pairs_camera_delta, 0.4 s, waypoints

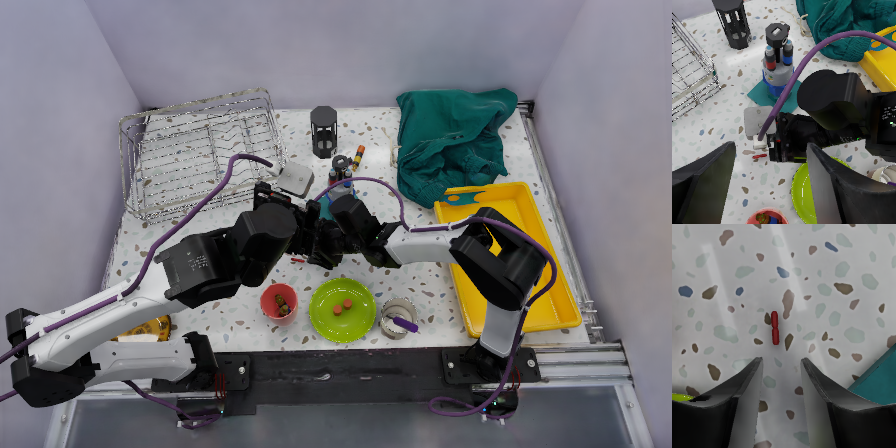R -59 67 1007, -78 10 61, 26 -84 47, 31. L -64 -16 760, 34 -56 76, 93 33 -17, 56. Camera 961, 0 -49 -87

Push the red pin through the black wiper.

R: position x=-18 y=+3 z=+2 rotation rx=+0.0 ry=-1.2 rz=-2.0 grip=-1 | L: position x=+0 y=+13 z=-3 rotation rx=+1.1 ry=+1.4 rz=-0.8 grip=+1
